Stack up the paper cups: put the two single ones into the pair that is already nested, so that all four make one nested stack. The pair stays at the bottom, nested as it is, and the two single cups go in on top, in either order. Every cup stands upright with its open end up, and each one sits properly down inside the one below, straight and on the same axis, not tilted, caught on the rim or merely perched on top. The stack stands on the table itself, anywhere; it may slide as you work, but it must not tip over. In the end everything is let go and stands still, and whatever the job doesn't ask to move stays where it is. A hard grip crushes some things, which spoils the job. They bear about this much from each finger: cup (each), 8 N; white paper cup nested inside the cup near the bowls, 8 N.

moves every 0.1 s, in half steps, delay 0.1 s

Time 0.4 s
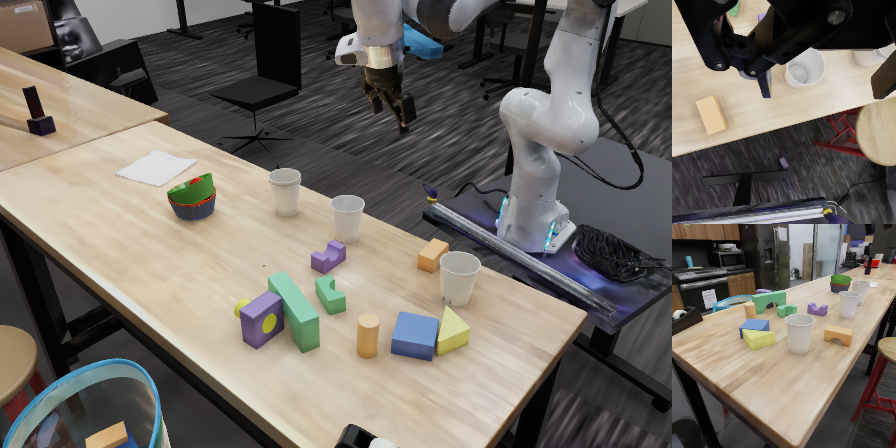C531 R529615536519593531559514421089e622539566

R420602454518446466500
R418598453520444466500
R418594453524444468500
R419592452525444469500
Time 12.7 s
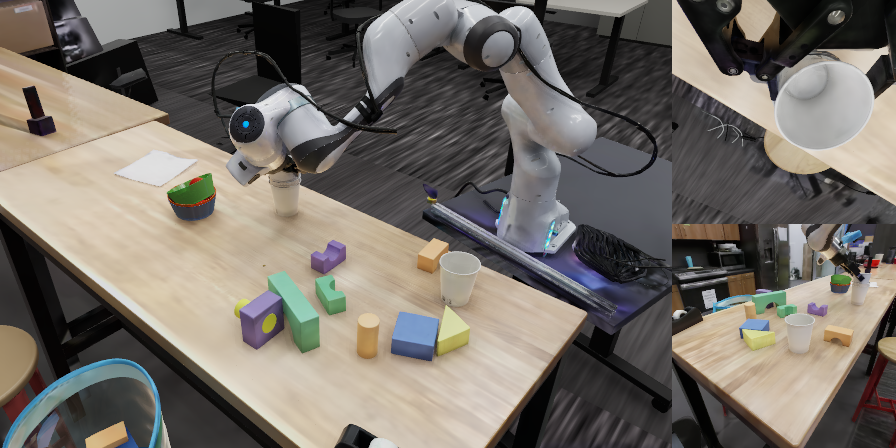C531 R468652563509566574599499488076e569564545

R513504499
R510500499
R508498498
R508494498
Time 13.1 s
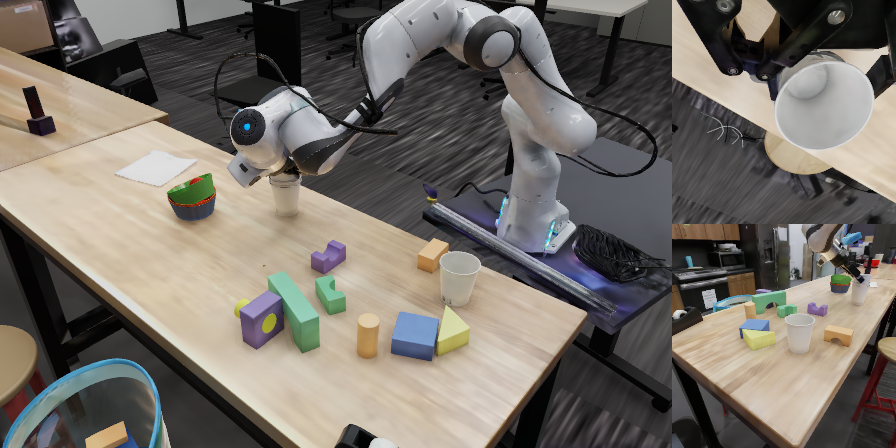C531 R468653563510566574599500487076e569564545

R507494497
R506494499
R504498498
hold
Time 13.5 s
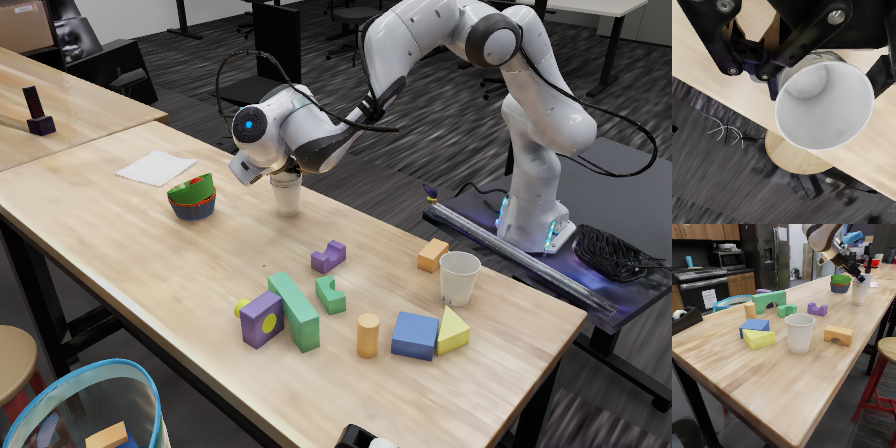C531 R469652563510567574599500487076e570563545

hold
hold
hold
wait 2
R497502501500500500514
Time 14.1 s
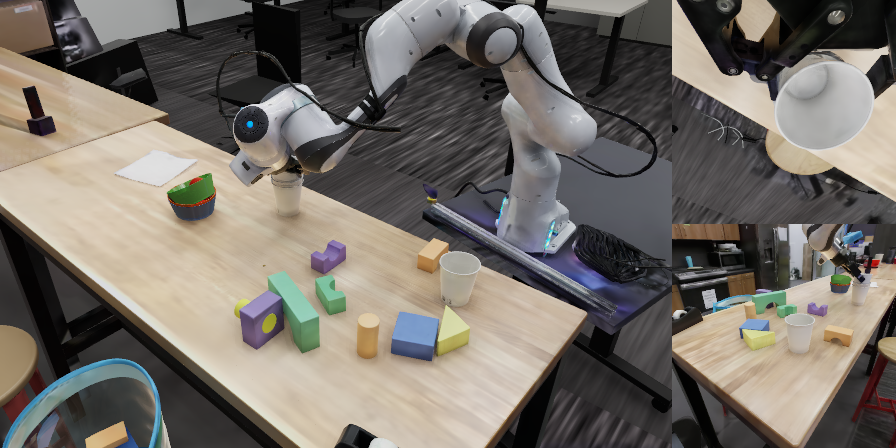C531 R470653563510567574599500487076e570563545

R498502499500500500514
R498502499500500500511
hold
hold
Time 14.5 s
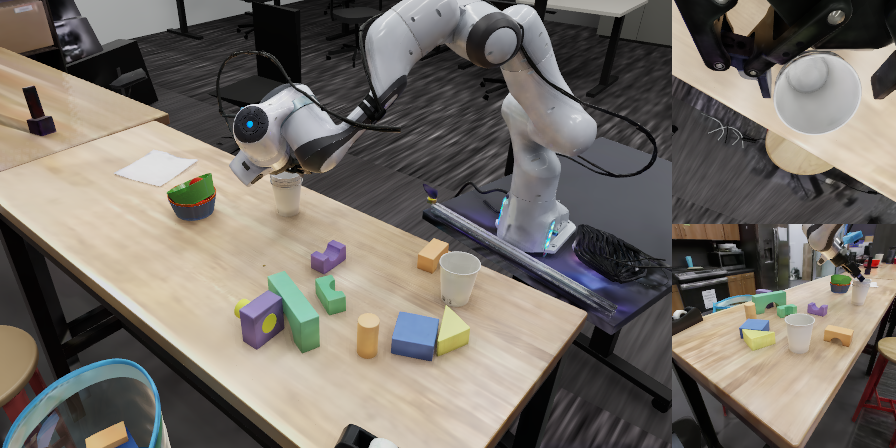C531 R470653563510567574599500487089e570563545

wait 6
R503486495
R510472488
R533458462
R557446439
R593452410501500498500
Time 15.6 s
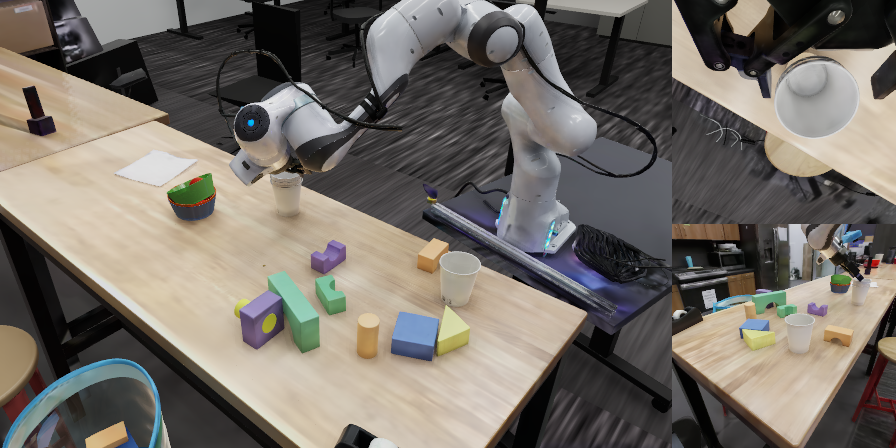C531 R470651559508568573599501488089e572562544

R620466390502498497500
R638480382504496498500
R644488384504496498500
R645490389504496498500
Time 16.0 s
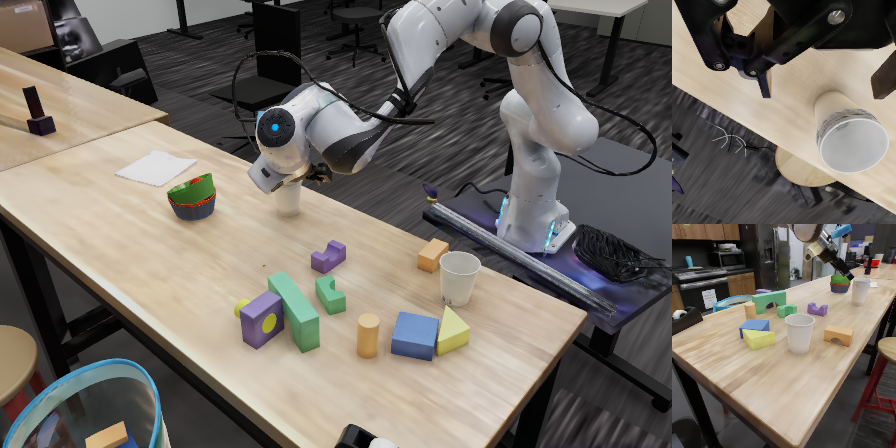C531 R485649539506568573600501491089e579557542

R643490396504496498500
R639488398504496498500
R637488398504496498500
R635488397506496499500
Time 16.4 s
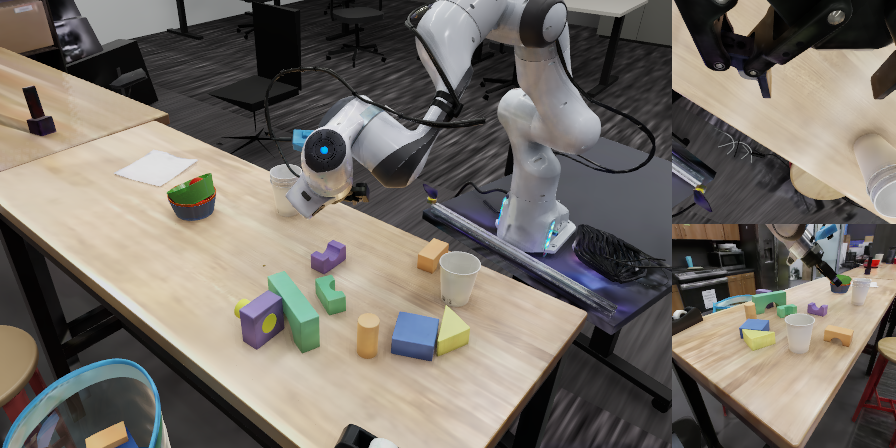C531 R504650520504569572600501494089e586554538

R632488398506496499500
R630490397506496499500
R629490396507494497500
R626490396507494497500
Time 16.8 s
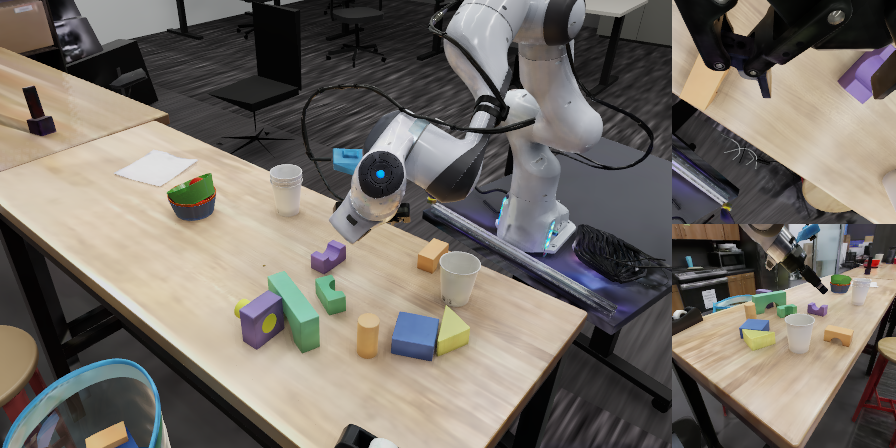C531 R523651501501569572600501498089e592553534

R623490394506496499500
R619494392506496499500
R615496387508498498500
R613498383508498498500
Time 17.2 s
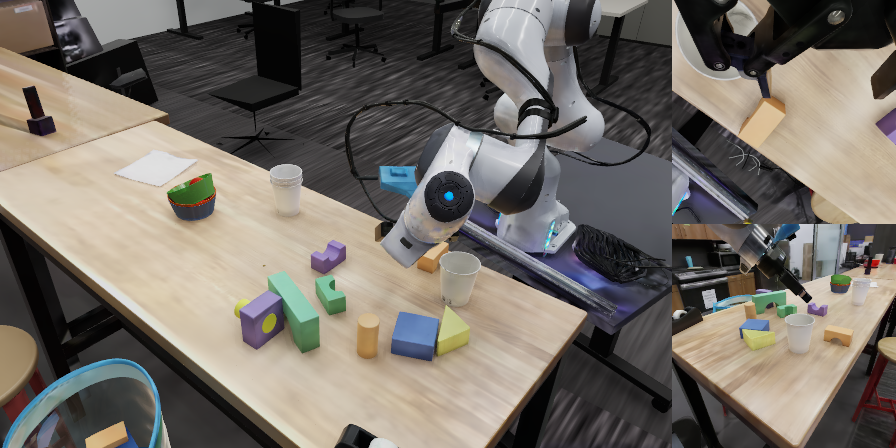C531 R542651484497570572600501503089e596554528

R610502381508498498500
R593508396508500498500
R574512413508500498500
R549516441509502497500
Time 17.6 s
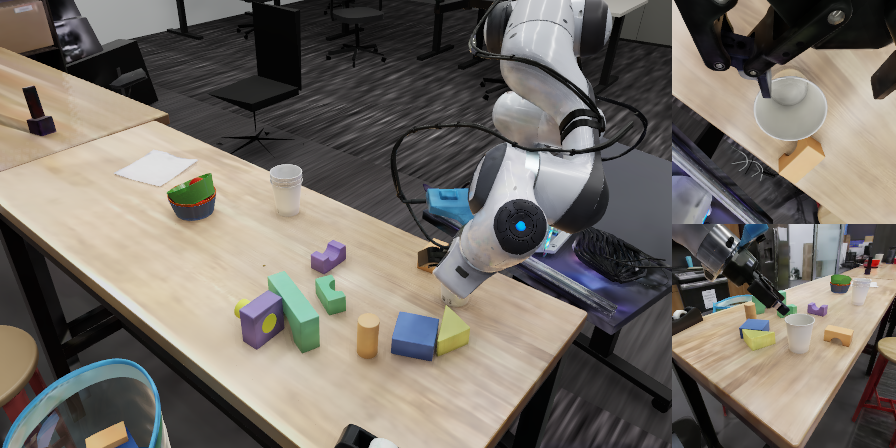C531 R558653467495570572600501506089e597558521

R531516460509504497500
R516508479508504498500
R508498491507504497500
R507490497507504497500
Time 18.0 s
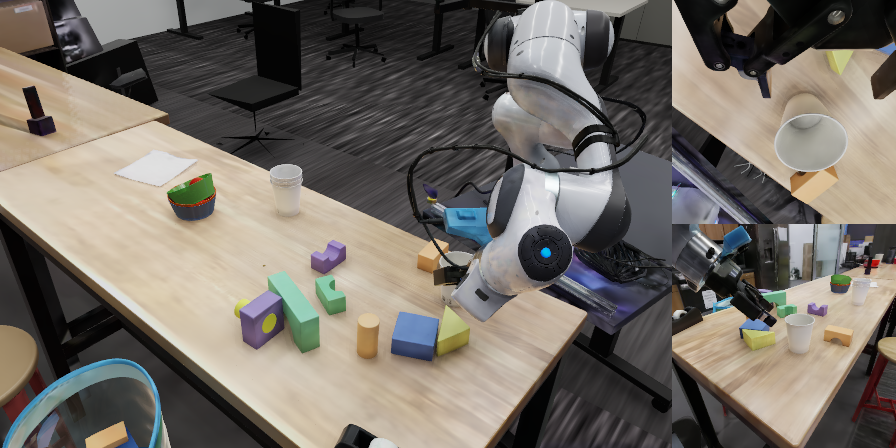C531 R561657462495569572600501506089e597562516

R506486502507504497500
R506486502507504500500
R505488503507502500500
R504492501506502499500
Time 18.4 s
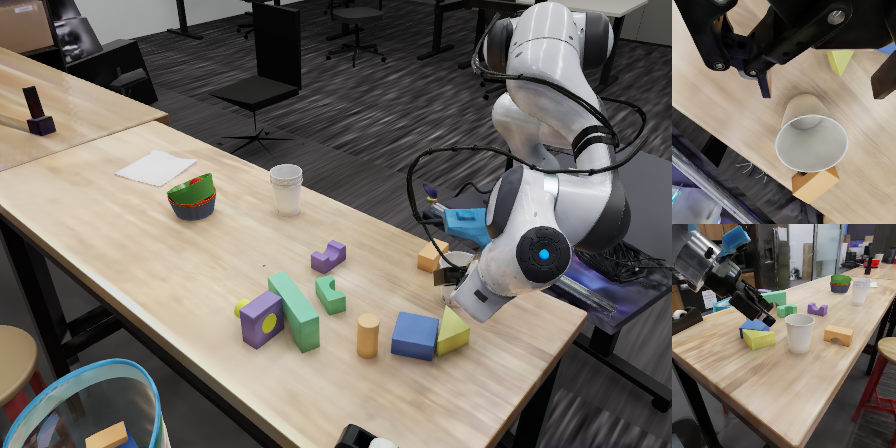C531 R562656462496568573600500505089e597563515

R504496501
hold
hold
hold
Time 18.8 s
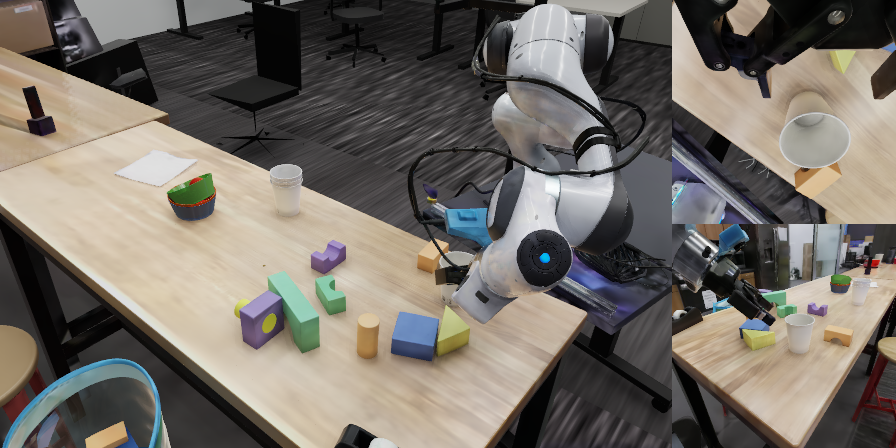C531 R562656462497567574600500504089e597564515

hold
hold
hold
R498514518
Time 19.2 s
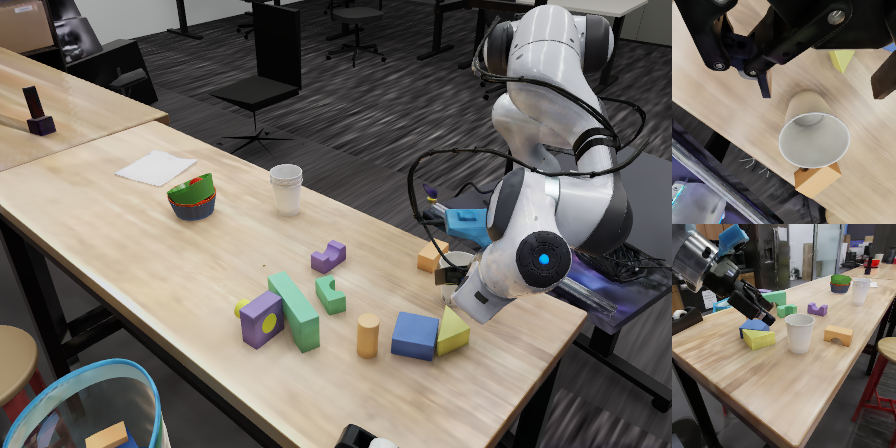C531 R562656462497567574600500504089e596564514

R499532535
R496546553
R498556558
R496552557
R496536550493498503500
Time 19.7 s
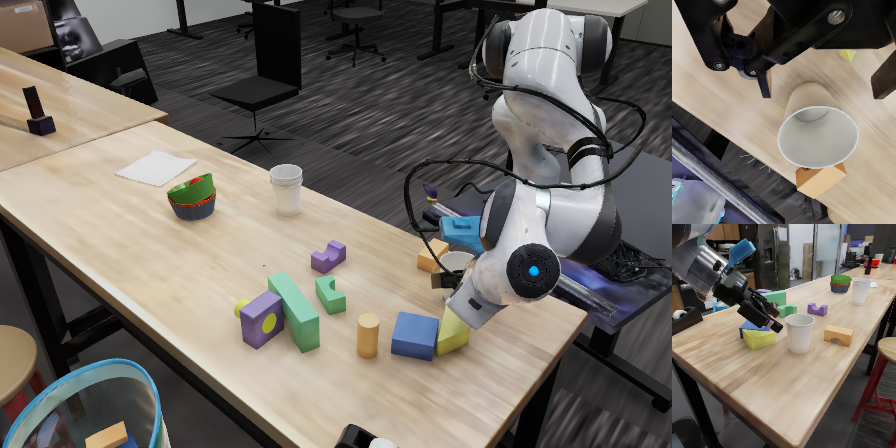C531 R562663468498565576600499503089e596564515

R497526544493498503500
R499520538493496503500
R500518533493496503500
R497516529492496502500
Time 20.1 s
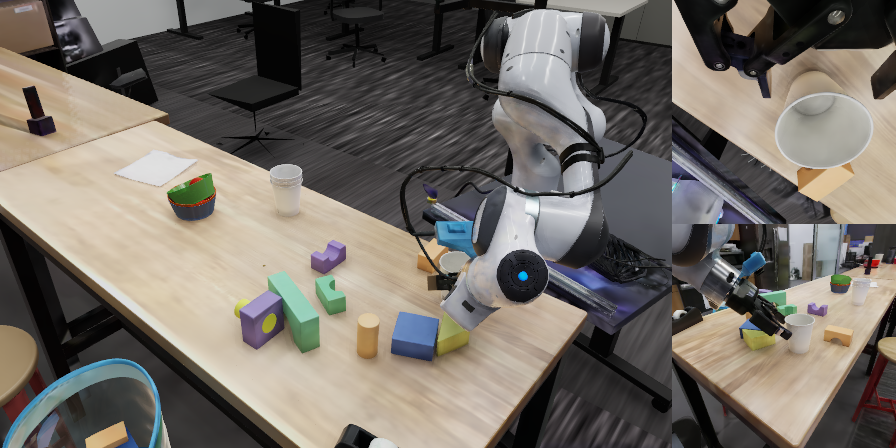C531 R562666472499564577600498503089e595562517

R496516528491496503500
R496516528491496503500
R496514528493496503500
R497514527493496503500
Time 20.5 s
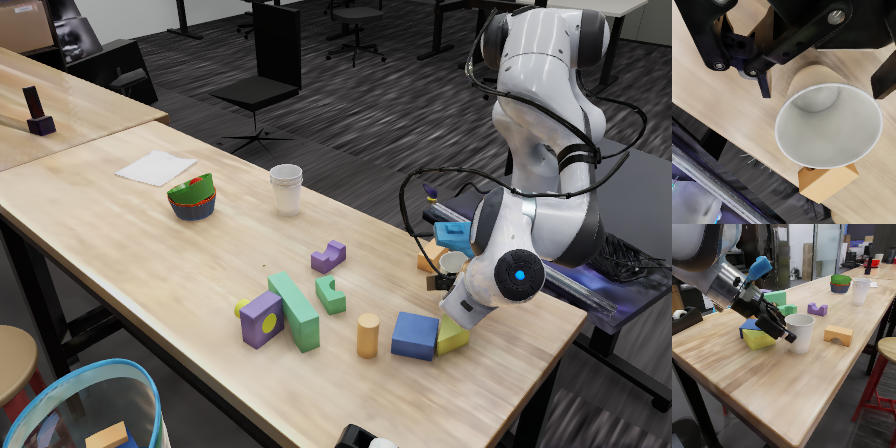C531 R562668475499565576600498503089e596561518

R496510521493496503500
R495506516492496504500
R495504511492496504500
R495502511492496504500
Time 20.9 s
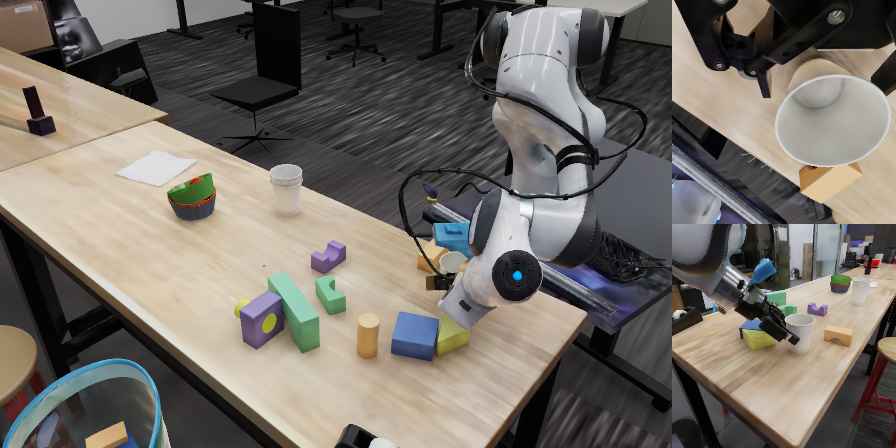C531 R562669476499565576600498503089e596561518

R495502511493496503500
R495502511493496503500
R495502511495496504500
R498502511
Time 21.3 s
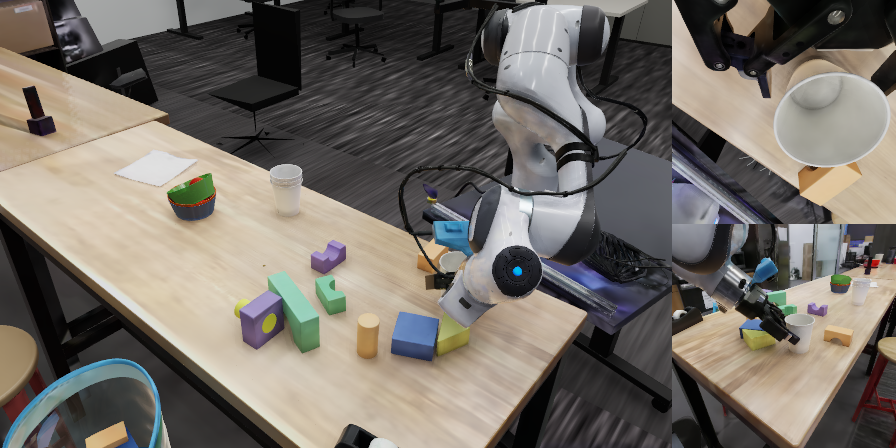C531 R561669477498566575600499503089e596560520

R500502507
hold
hold
hold
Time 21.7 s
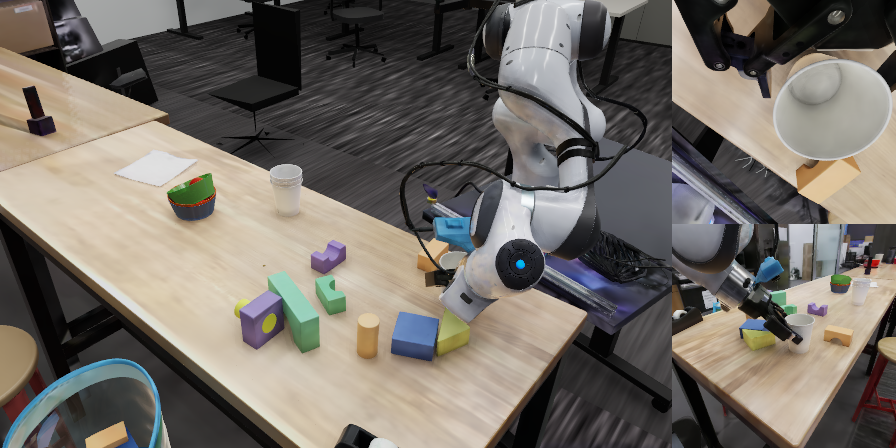C531 R561669478496567574600500505089e597558521

R498502496
R498502496
R498502496
R498502496
R501502496
R501502496
R501502496
R498502496
R498502496
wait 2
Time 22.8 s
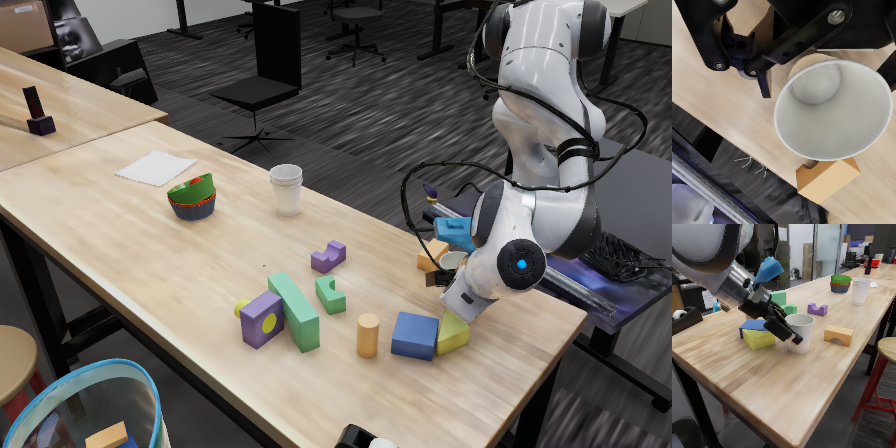C531 R561669478496567574600501505089e597558521

hold
hold
hold
hold
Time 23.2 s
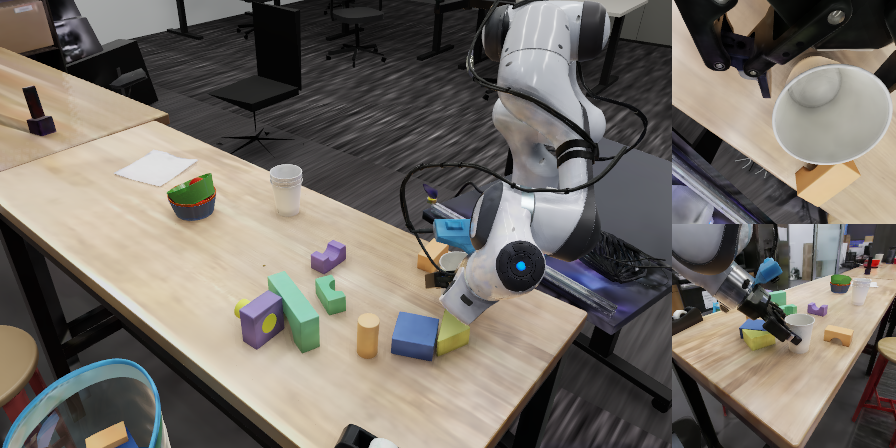C531 R561670477496567574600500504089e596559521

R501496503
R501492503501500498487
R499488502501500498487
R501482503501500498489
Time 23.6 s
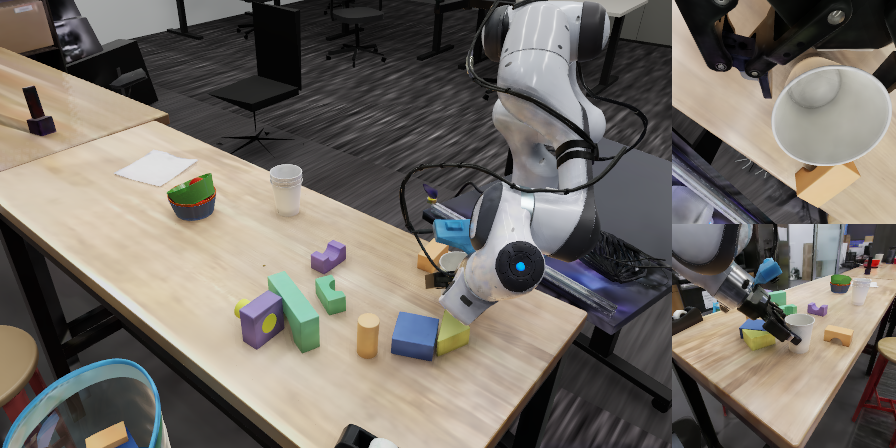C531 R561670477496567574600501504077e596559521

R501476503
R503464507
R504454508
R504436508
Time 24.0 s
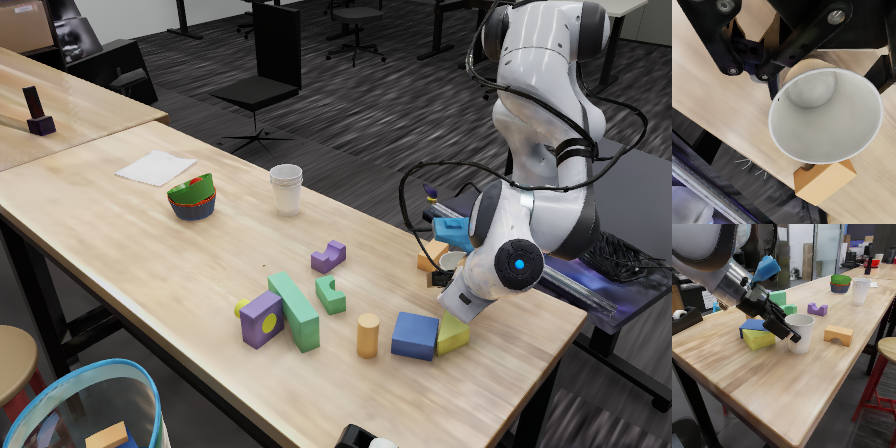C531 R560668476497567574600501504076e597558521

R506420509
R509388508
R511364509
R503342517
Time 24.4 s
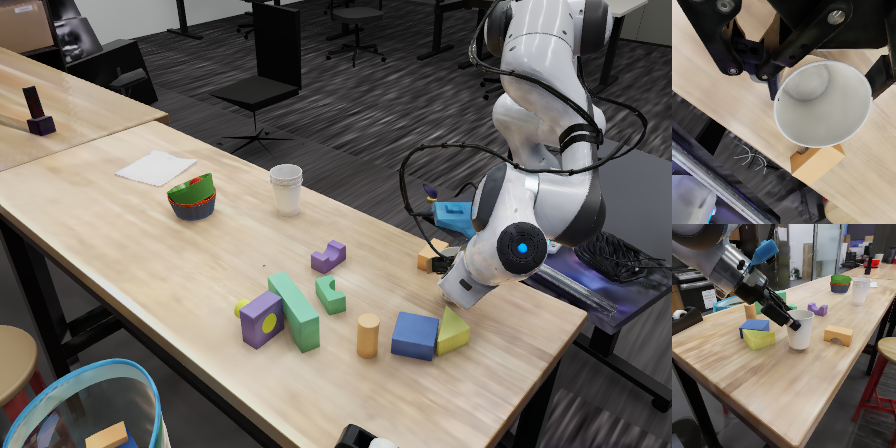C531 R559656476496566575600502504076e599555524

R498332525
R465360556499500494500
R437394585497500493500
R407440611499500494500
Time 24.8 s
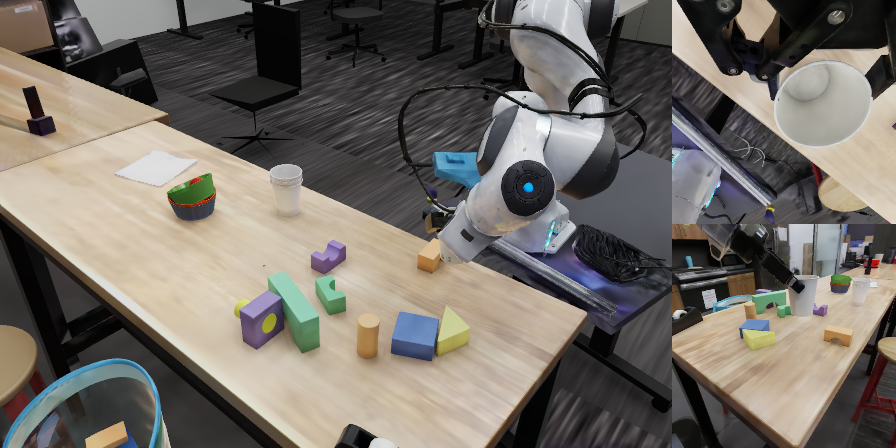C531 R555635480496567574600502504076e602550531

R392472628
R390492634502496494500
R391504629501494496500
R393504626498494496500
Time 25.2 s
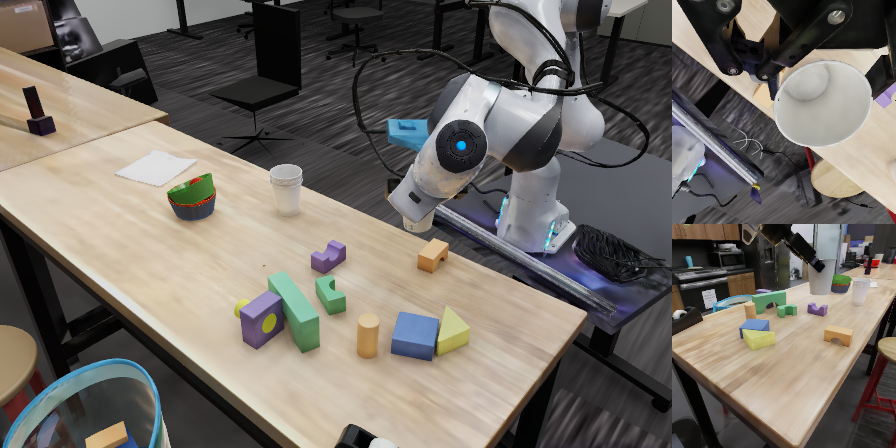C531 R536631498498566575600501501076e601547538

R394502624497494498500
R394500624494492498500
R395500623494492498500
R395498623495492497500
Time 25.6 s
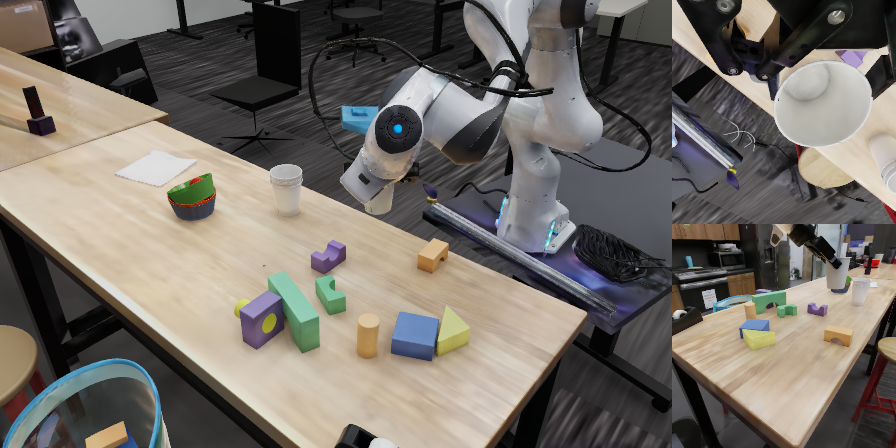C531 R517631516498566575600501501076e598547543

R395498620497492498500
R394500617497494498500
R391502615497494498500
R387506613497494498500
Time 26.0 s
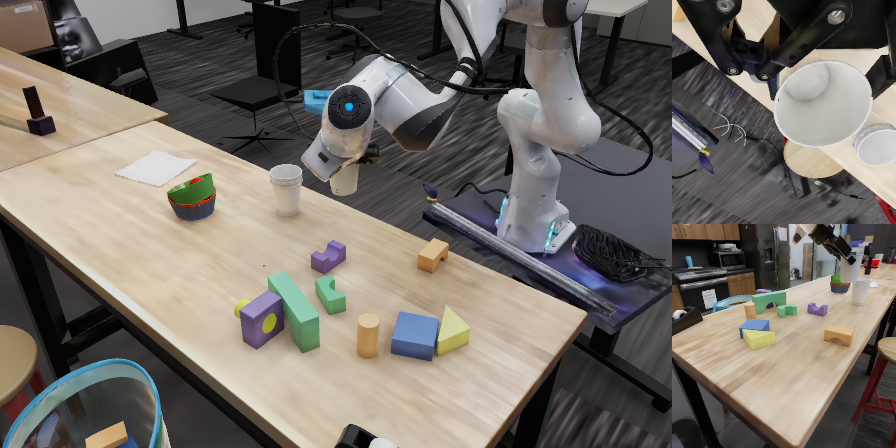C531 R500630535498566575600501502076e595547547

R382506609497494498500
R378506604498494496500
R376506600498494496500
R392506584498494496500
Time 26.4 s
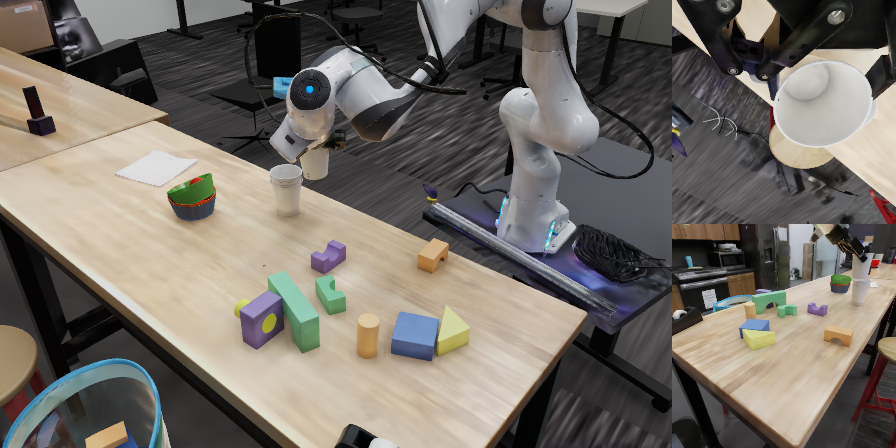C531 R483630553498566575600501502076e589549549

R404506569498494496500
R430504545498494496500
R445502529498494499500
R463502512
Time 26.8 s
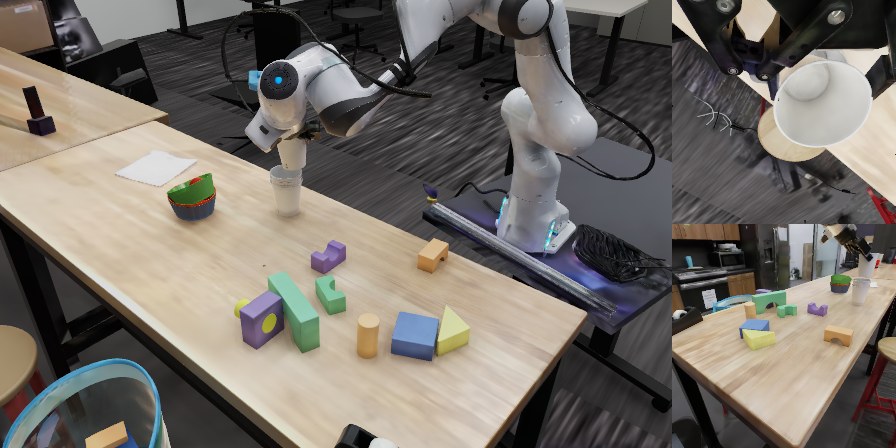C531 R472631563498566575600500502076e583552550

R476500503
R484500499498494499500
R488500500497494498500
R488500500497494498500
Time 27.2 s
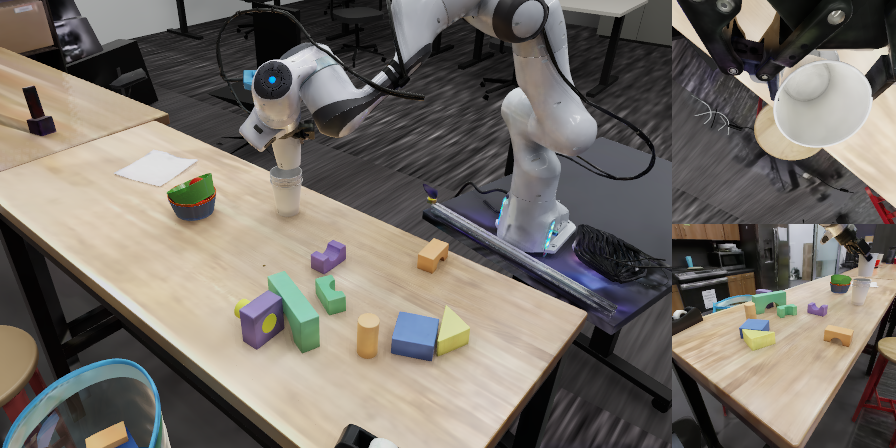C531 R470631564498566575600501503076e581553549

R492500502
R496502499
hold
hold
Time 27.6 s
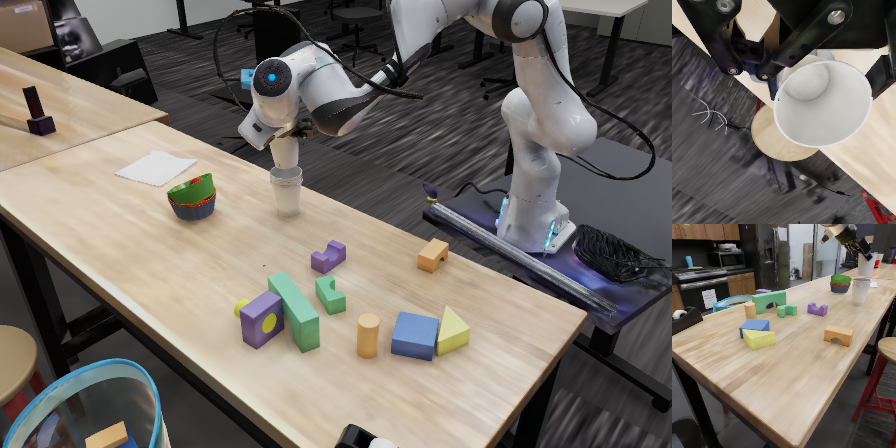C531 R469631564496567574600500505076e581553549

R502502497
R502502497
hold
hold
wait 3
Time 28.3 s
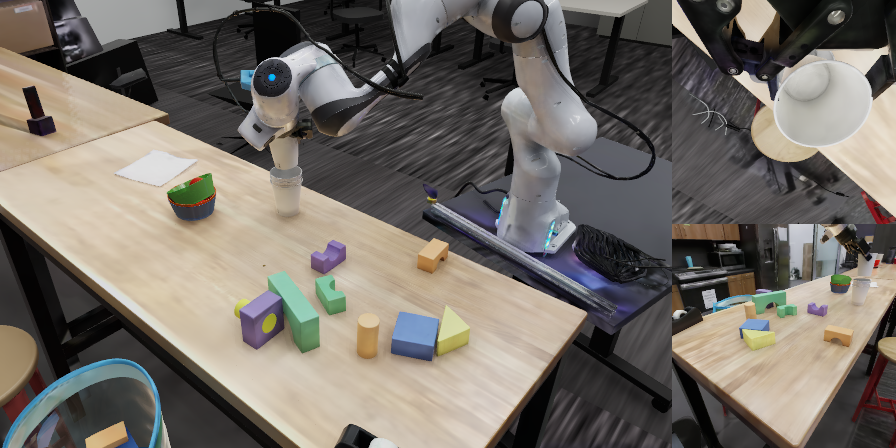C531 R469631564496567574600500505076e581553549

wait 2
R498502499
R496506495
R496522495
R496538495
R498556499
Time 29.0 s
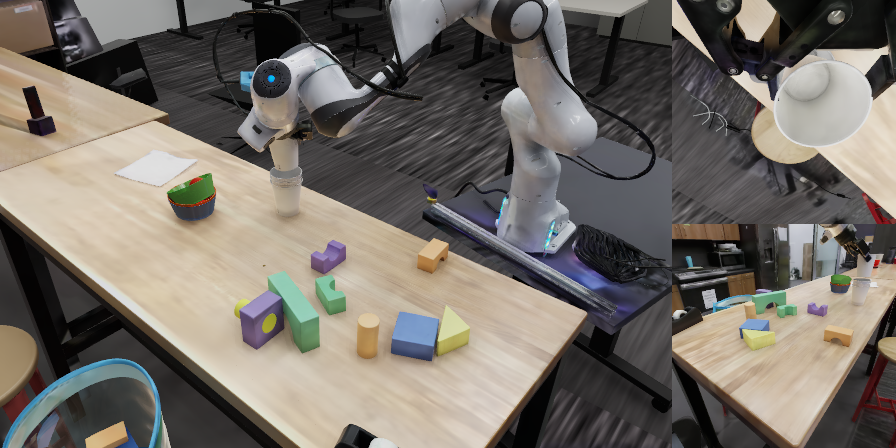C531 R469633563497568574600499505076e580554549

R500562500
R503554502
R506546502
R508540503
